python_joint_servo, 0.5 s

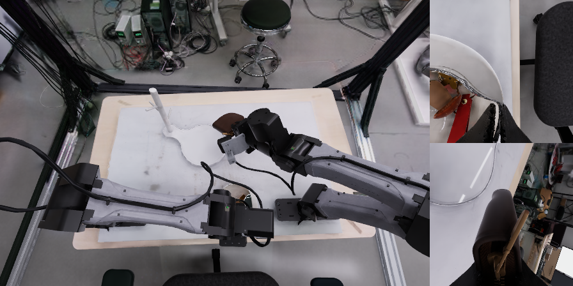R joints 47 63 32 -6 9 -83, 247 -84 139, 65 47 -60, 49 35 80, 18. L joints -97 105 79 -51 3 -4, -51 -72 86, -7 -20 -98, -100 6 6, 7. Camera -70 -19 737, 40 0 -92, -3 -100 -1
right.servo_j([0.827, 1.107, 0.562, -0.105, 0.150, -1.450])
right.gripper.move(0.018)
left.servo_j([-1.684, 1.837, 1.375, -0.896, 0.044, -0.074])
left.gripper.move(0.007)

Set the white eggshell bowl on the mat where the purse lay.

right.servo_j([0.994, 1.232, 0.490, 0.165, 0.219, -1.424])
right.gripper.move(0.006)
left.servo_j([-1.694, 1.861, 1.331, -0.759, -0.026, -0.131])
left.gripper.move(0.000)
